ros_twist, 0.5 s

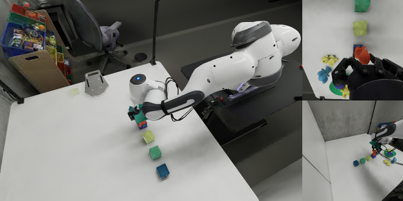R 651 -27 104, 2 -1 -100, 100 1 2, 60. Camera 774 399 894, -24 -54 -81, -91 41 0

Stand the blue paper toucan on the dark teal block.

twist: {linear: {x: 0.000, y: 0.000, z: 0.001}, angular: {x: 0.00, y: 0.00, z: 0.00}}
gripper: {position: 0.059}
